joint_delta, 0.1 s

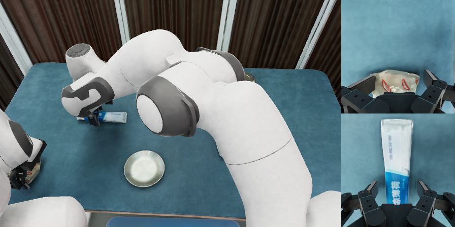R joints 37 51 11 -83 -12 138 93, 522 282 25, 7 7 -100, -99 -7 -8, 68. L joints 15 7 16 -165 -14 172 99, 275 446 14, 0 0 -100, -99 14 0, 85. Camera -113 -39 819, 63 4 -77, 4 -100 -2

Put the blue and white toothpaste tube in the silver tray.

R500500500500500500500460 L483486524499530486476501
